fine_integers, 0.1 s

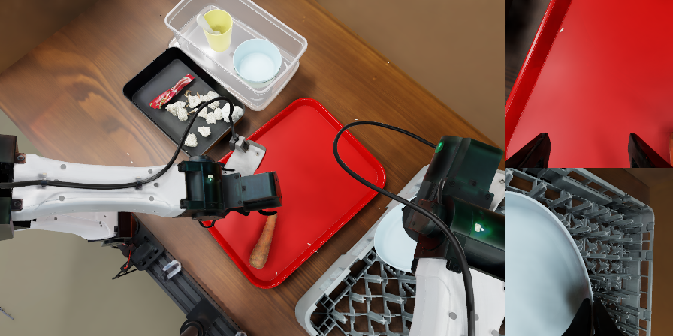R 403 -221 269, 45 -58 -68, 3 -75 66, 3. L 243 129 93, 38 14 -92, 32 -95 -1, 51. Camera 142 4 772, 20 18 -96, 70 -72 1
40293,-22138,26860,23763,2501,5532,335,24254,12889,9284,-29650,-4783,-6211,5116

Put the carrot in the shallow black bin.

39965,-27225,31494,21548,2609,5517,0,23406,9176,9575,-29545,-5738,-6393,5170
